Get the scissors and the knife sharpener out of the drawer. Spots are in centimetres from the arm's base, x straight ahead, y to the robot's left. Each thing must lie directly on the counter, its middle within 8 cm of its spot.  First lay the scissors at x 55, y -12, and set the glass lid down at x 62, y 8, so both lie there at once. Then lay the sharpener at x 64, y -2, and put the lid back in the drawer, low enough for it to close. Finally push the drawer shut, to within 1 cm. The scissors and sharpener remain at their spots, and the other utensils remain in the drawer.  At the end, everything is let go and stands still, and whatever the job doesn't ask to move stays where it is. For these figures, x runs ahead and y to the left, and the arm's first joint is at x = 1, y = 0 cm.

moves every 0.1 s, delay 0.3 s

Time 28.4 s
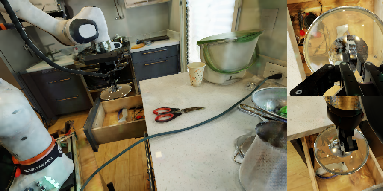C529 R449574415500600500400500503015e382461328

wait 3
R514495504
R527491507
R540489511
R549490514
R553493514
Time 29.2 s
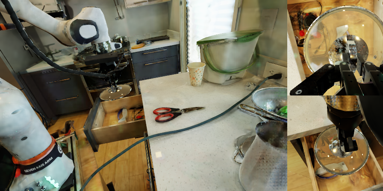C529 R452573415500600500400500504015e384460330

R541496511
R541498511
R542499512499498502490
R547498512499498502490
R540498510499498502490
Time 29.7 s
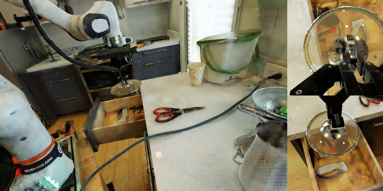C529 R466571419501600501400501506015e391460336

R541498510499497502490
R543498511499497502490
R547498512499497502490
R539498509499497502490
R541499510498497502490
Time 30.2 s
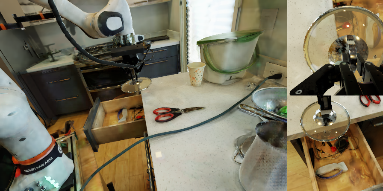C529 R480571423501600501400501506015e400461344

R542500510498497502490
R547500512499497502490
R539500510499497502490
R535507509499497502490
R529512508499497502490
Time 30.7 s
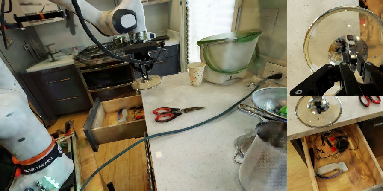C529 R497572427502600501400502506015e411464351

R526514507499497502490
R524514507500497502490
R521511506
R516509505
R511508504
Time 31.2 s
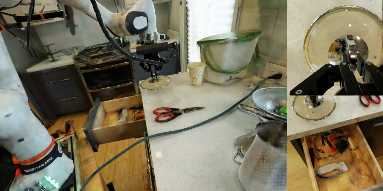C529 R505577429501600499400501506015e418468356

R508507504
R507506503
R507506503
R506507503
R506505503
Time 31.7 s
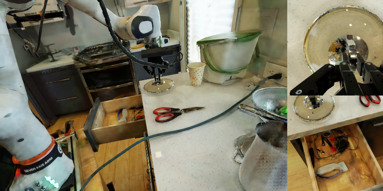C529 R508581429500600498400500505015e422470359

R506502502
R505500502
R505498502
R505497502
R505497502502498500530
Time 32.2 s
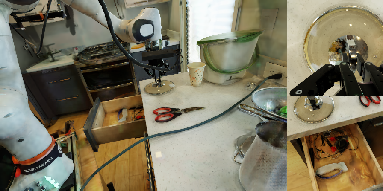C529 R508583430500600498400500505015e423471360

R504498502502499500530
R502498502501499500530
R499501502501499501522
R496503502500500501513
R496504502500500502505
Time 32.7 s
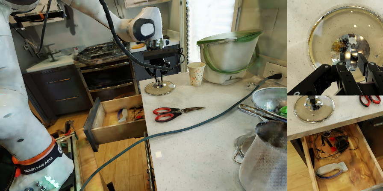C529 R510582430501600500400501504031e423471360

R496504501
R498503500
R499502499
hold
hold
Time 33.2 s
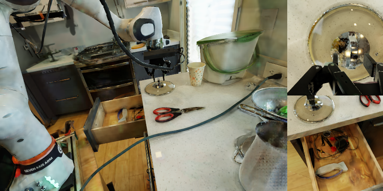C529 R509583430500600500400500503045e423471360

hold
hold
hold
hold
hold
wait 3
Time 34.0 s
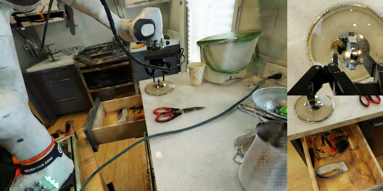C529 R509583430500600500400500503045e424471360

R499487500
R498475499
R483473499500499499507
R468474497501498499507
R458480495501497499505
R449488491500497499506
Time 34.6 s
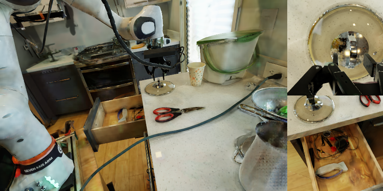C529 R509578431499600500400499503049e421470359

R444495488500497499506
R441499487500497499505
R456499489
R457500490501500497507
R456500491502500497507
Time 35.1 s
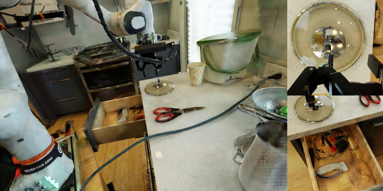C529 R495575431498600499400498497058e415466355

R450502491502500497505
R461501492502501496500
R459500492502501496507
R457500491502500496507
R451501491502500496505
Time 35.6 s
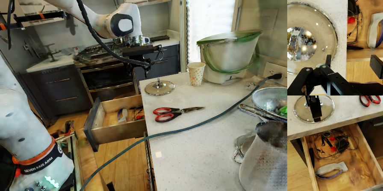C529 R480576430497600498400496492065e407463350

R462501492502501496500
R460504492503500496508
R459508491503500497508
R454512491503499497506
R455521491502500497500
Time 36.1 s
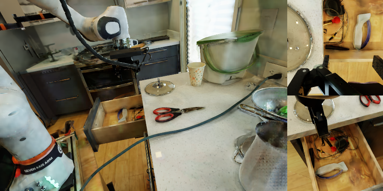C529 R466576429497600498401497488074e399461345

R458528491502500496500
R463534491502501496500
R473540492503502496500
R481545493503503497500
R487549495502503497500
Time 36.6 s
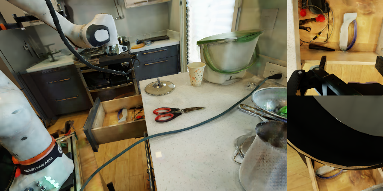C529 R451584428497600498401497483080e395460343

R492552497502503498500
R495555499501503498500
R498555499501503498500
R499541499501502498500
R500537499501502497500
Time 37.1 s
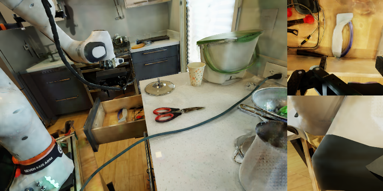C529 R446599426498600499401498484080e398461348

R501532499501502497500
R501530498501502497500
R501528497501502497500
R502524497501502497500
R503517497501502497500
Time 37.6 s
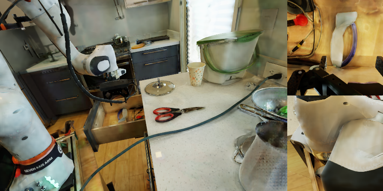C529 R445613426497600499401497484080e406464356

R503514497501502497500
R504512498501502497500
R504511499502502497500
R503512499502502497500
R503512499501502497500
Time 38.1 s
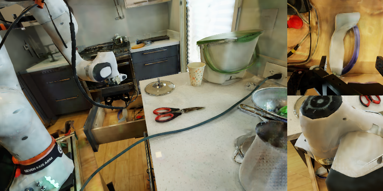C529 R445620426497600499401497484080e411467361

R503512499501502497500
R503509499501502497500
R502506500501501497500
R502504500501501497500
R502502500502501497500
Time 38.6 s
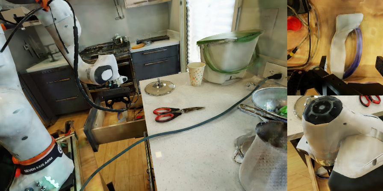C529 R445623426498600499401497484080e413468363

R502502500502502497500
R501502500502502497500
R500502498
R498501497
R497500497
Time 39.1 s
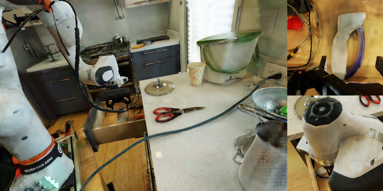C529 R446624426499600500401499485080e413469364

R498499498
R499498499
R500498499
R501498499
R501498499
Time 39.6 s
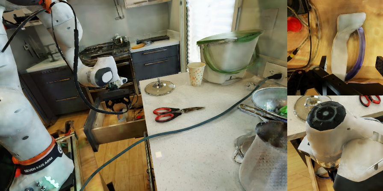C529 R446624426500600500401500486080e413469364

R500498499
R500498499
R500498499
R500498499
hold
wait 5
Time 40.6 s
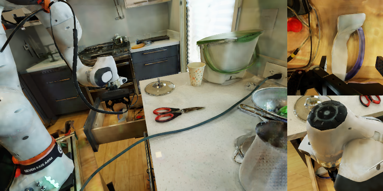C529 R446624426501600500401501486080e413469364

R500509500
R501518499
R501522499
R501525500
R501523502
R500520504
R501516505
R501513506
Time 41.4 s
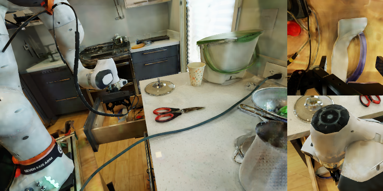C529 R446628424501600500401501485080e415470365

R502510507
R502509507
R502508507
R503508507
R503508507500501501460
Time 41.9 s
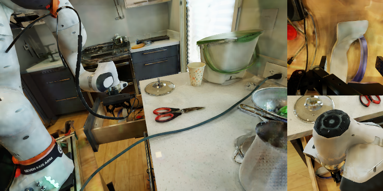C529 R445630423500600500401500485080e417471368

R502507506500501501460
R502506505500501501460
R501504503500500500460
R500502501500500500460
R500502501500500500460
R500502501500500500460
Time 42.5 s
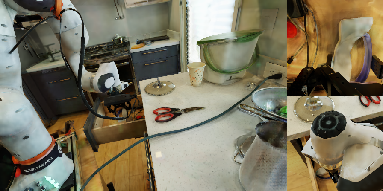C529 R446632425500600500401500486063e417472369

R500502501
R500502501
R500502501
R500502501
R501491498
R503479496
R505460492
R506441489
R506424485
R504415481
R501412477
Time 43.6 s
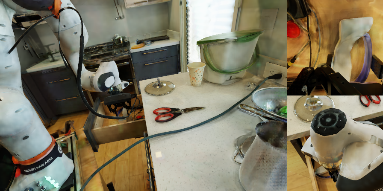C529 R448627425500600500401500487063e414470365

R497414474
R495421472
R494427472
R494442475
R494454477499498502490
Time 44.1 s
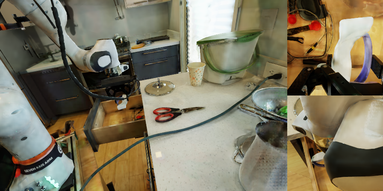C529 R453597423501600500401501488063e399462347

R493471482499498502490
R493483485500497503490
R493491489500497503490
R493494489500497503490
R492495489499498503490
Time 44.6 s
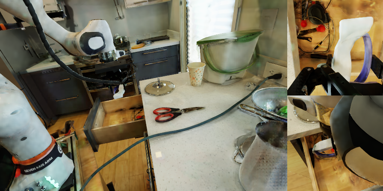C529 R453585419503600500401503488063e390460337

R492495490499498503490
R494495491
R496495494
R496497496
R497499498
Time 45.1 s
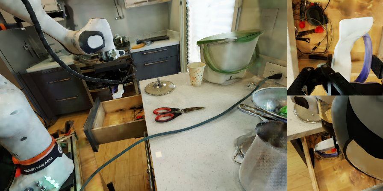C529 R452584417500600500401500487063e388460336

R498501499
hold
hold
R501501502
R501500502
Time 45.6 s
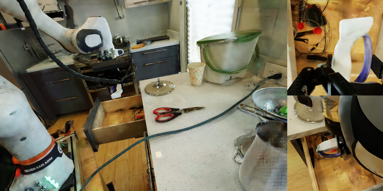C529 R451583416500600499401500486063e386460334

R501500502
R501500502
R501500502
R501500502
R501500502
R501500502
R501500502
R501500502
R501500502
R501501502
R510491500
R519481498
R531476494
R539473490
R544474487
R533483488
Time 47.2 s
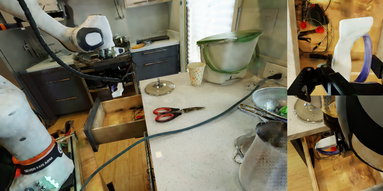C529 R455579417500600501401501487063e387460334

R534490488498497501490
R537496488497497501490
R545498487497498501490
R538500489497498501490
R540501489497498501490
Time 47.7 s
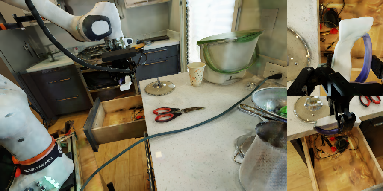C529 R468572414501600503401501488063e389460335

R542502489497497501490
R547502488497497501490
R538502489497498501490
R540502488497498501490
R542502488496498501490
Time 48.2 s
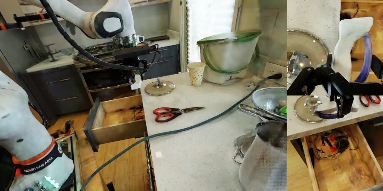C529 R482571412501600503401501488063e396460339

R547501487496498501490
R539501489497498501490
R541502489497497501490
R542502489497497501490
R547501488497498501490
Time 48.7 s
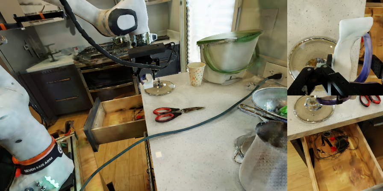C529 R497571409501600503401501489063e405462343

R538501489497498501490
R540502489497498501490
R542502490497498501490
R547501489497498501490
R539501490497498501490
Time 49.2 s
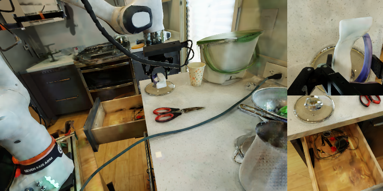C529 R511572406501600502401501489063e414464347

R539508490498498501490
R540514491498498502490
R543518490498498502490
R534515493498498502490
R526522495
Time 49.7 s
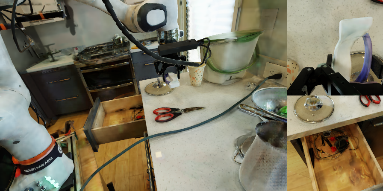C529 R525573403502600501401502489063e423468351

R517525498
R513526499
R512524499
R512521499
R511513499
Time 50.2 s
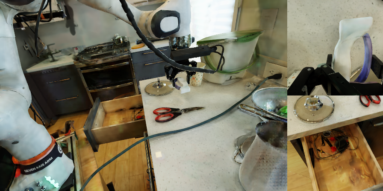C529 R533581401499600500401499489063e431473354

R509511499
R507509500
R506509500
R506510500
R505511499
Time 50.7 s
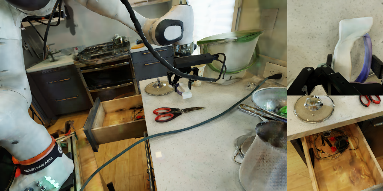C529 R535587400499600499401499489063e434476356

R505511499
R504509499
R504506499
R504503499
R504502499
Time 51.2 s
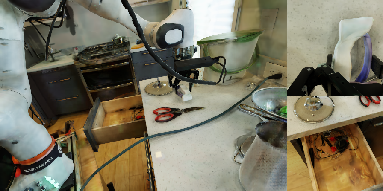C529 R536590401499600499401499489063e436477357

R504501499
R503501499501498499521
R503501498501499499521
R502501498500499499521
R500501499500499499515
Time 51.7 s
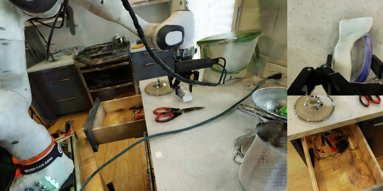C529 R536591401499600500401499488063e436477357

R499502500500500500507
R498502500
R498502500
R498501500
hold
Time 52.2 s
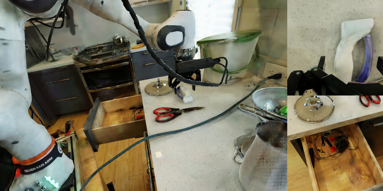C529 R537591400500600500401500488083e436477357

hold
hold
hold
hold
hold
